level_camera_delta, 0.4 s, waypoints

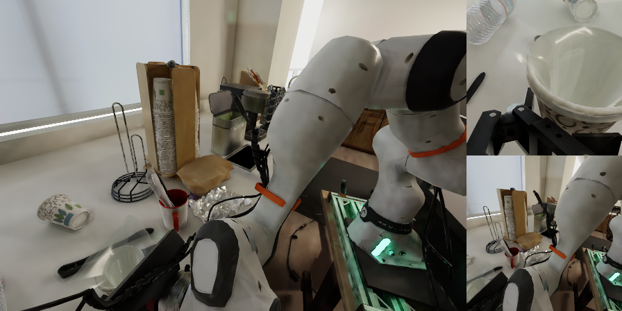R -198 461 230, -82 44 37, 41 0 91, 82. Camera 528, 5 48 88, 100 -10 0

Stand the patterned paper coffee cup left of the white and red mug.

R502509499501502502499
